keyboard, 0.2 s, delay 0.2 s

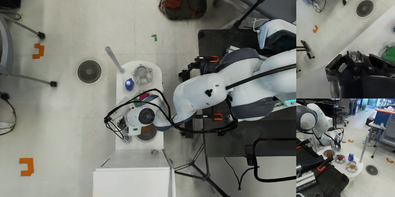R -154 970 1, -43 90 -3, 59 31 75, 37. Camera 1035, 0 99 13, 100 0 0

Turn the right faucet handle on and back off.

> d2 f3 w4 k1 e2 x1
